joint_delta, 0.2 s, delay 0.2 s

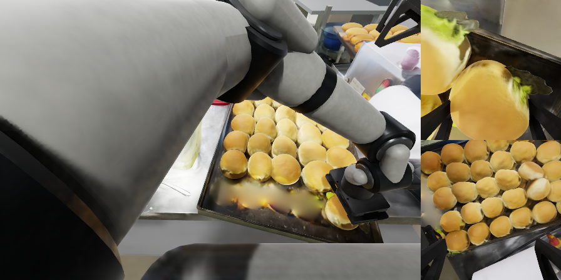R joints -69 70 -33 -102 19 52 -87, 523 -293 348, 21 36 -91, 87 -50 0, 89. L joints -88 -24 -99 -76 100 43 7, 294 -258 44, 2 -26 -97, -100 -8 0, 71. Torso joints 709. Base. Camera 65 61 500, 70 0 -71, 0 -100 0

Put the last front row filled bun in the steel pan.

L497499496500503497500490 B500500500
